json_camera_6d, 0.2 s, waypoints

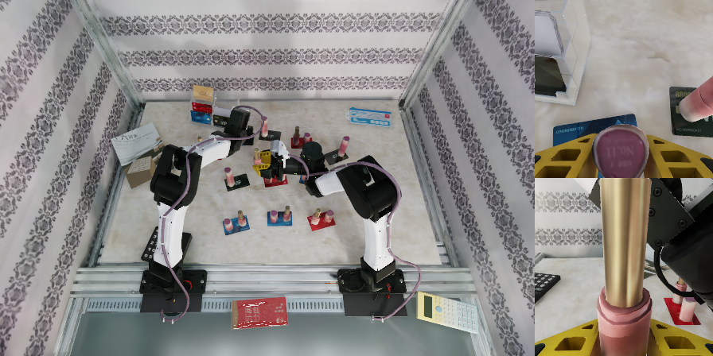R -35 -46 948, -100 -7 7, 9 -87 48, 24. L -90 -177 1129, 11 -31 95, 99 9 -8, 24. Camera 957, -2 -50 -87
{"right": {"position": [-0.035, -0.046, 0.948], "rotation": [-0.023, -0.486, -0.874, 0.094, -0.871, 0.482], "gripper": 0.024}, "left": {"position": [-0.090, -0.177, 1.129], "rotation": [0.064, -0.948, -0.313, 0.992, 0.095, -0.083], "gripper": 0.024}}

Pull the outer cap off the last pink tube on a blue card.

{"right": {"position": [-0.034, -0.046, 0.949], "rotation": [-0.025, -0.493, -0.869, 0.088, -0.867, 0.490], "gripper": 0.000}, "left": {"position": [-0.091, -0.173, 1.154], "rotation": [0.040, -0.937, -0.346, 0.996, 0.066, -0.063], "gripper": 0.000}}
